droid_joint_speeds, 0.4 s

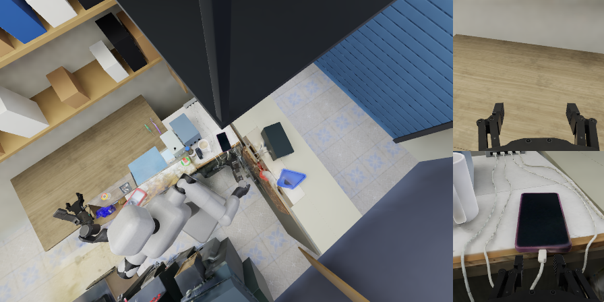R joints -69 -6 45 -79 57 -38 46, -71 -555 23, 80 -55 -24, -57 -82 0, 36. L joints -11 8 -3 -116 -8 51 -9, 573 237 256, 96 -13 -25, -13 -99 2, 72. Camera -209 -324 1353, 13 -19 -97, -84 -54 -1

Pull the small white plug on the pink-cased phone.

[0.04, 0.00, -0.03, -0.05, -0.09, 0.04, -0.21, 0.58, 0.00, 0.00, 0.00, 0.00, 0.00, 0.00, 0.00, 0.00]
